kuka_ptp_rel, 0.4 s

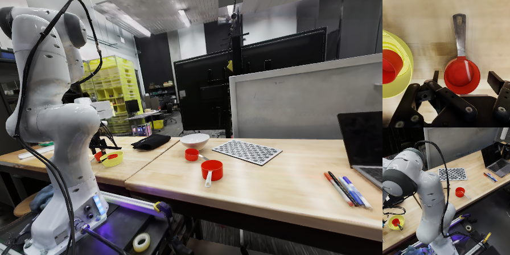R joints 18 7 27 -147 -9 154 55, 325 329 30, 3 1 -100, 4 100 1, 87. Camera -273 -560 337, 90 38 -23, 36 -92 -13

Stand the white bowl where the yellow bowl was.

PTP_REL {A1 -1.23, A2 -8.73, A3 -1.25, A4 -0.83, A5 7.63, A6 -7.40, A7 -9.11}
GRIP(83.2)
